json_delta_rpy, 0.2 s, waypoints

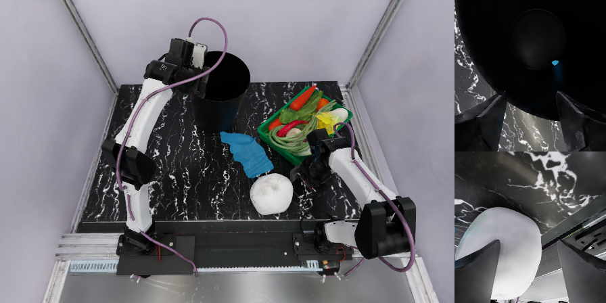R 171 -237 93, 3 4 -100, -80 -60 -5, 69. L 469 130 280, 67 -22 -71, -35 -94 -4, 60. Camera -183 8 936, 52 1 -86, 0 -100 -2

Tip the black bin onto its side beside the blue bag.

{"right": {"position": {"x": 6.1, "y": -5.3, "z": 11.6}, "rotation": {"roll": -3.1, "pitch": -2.4, "yaw": 6.2}}, "left": {"position": {"x": -36.6, "y": -47.0, "z": 28.0}, "rotation": {"roll": -1.9, "pitch": -2.5, "yaw": -10.0}}}
